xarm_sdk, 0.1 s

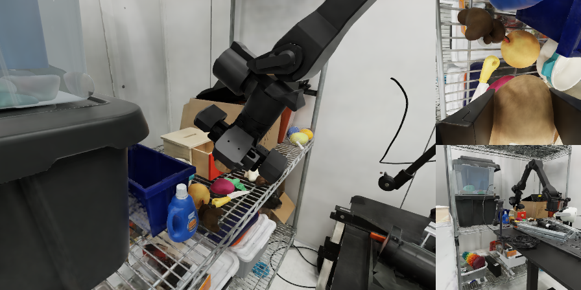R 496 0 156, 52 -8 -85, 84 23 49, 36. Camera 256 324 357, 59 -72 -37, -77 -64 2
arm.set_servo_cartesian([495.9, -0.1, 155.8, 150.0, 10.8, 98.8])
arm.set_gripper_position(360)

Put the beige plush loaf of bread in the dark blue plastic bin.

arm.set_servo_cartesian([516.9, 10.5, 174.4, 144.9, 0.4, 90.0])
arm.set_gripper_position(291)
